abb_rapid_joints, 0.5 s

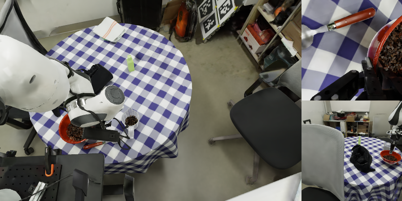R joints -58 38 11 -132 21 148 -65, 322 -257 79, 2 44 -90, 5 90 44, 7. Camera 11 -503 921, 46 -2 -89, -5 -100 0
MoveAbsJ [-58.4,37.6,11.2,-131.7,21.4,148.1,-64.8], vmax, fine, tool0;
g_MoveTo 7.0;

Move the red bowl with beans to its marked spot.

MoveAbsJ [-58.4,39.6,11.5,-126.6,22.8,146.6,-59.9], vmax, fine, tool0;
g_MoveTo 0.0;
